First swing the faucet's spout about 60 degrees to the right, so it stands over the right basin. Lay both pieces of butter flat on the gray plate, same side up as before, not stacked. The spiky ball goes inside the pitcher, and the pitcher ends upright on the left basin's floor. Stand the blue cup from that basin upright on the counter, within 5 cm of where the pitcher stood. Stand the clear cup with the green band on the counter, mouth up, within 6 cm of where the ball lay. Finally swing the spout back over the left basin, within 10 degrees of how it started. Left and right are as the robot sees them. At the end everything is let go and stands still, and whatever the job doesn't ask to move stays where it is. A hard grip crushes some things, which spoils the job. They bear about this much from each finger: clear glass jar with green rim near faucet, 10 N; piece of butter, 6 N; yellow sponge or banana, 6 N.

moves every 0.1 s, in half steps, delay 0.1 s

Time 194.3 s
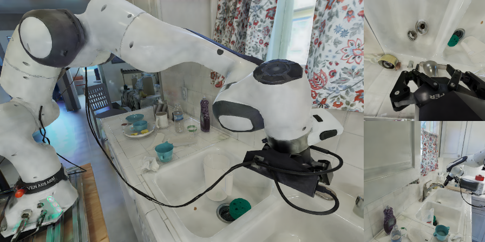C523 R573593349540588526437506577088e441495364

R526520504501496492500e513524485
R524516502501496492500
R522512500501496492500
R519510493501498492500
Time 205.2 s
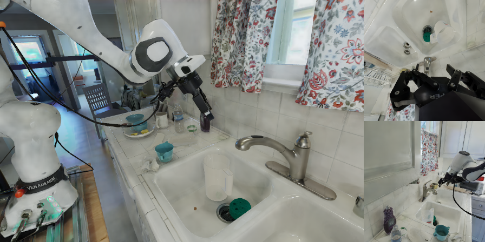C523 R524563400549587497507500600088e393463362

hold
hold
hold
hold
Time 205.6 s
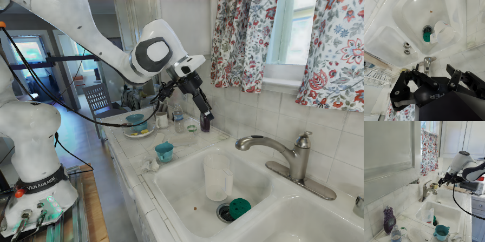C523 R524563400549587497507500600088e393463362

done
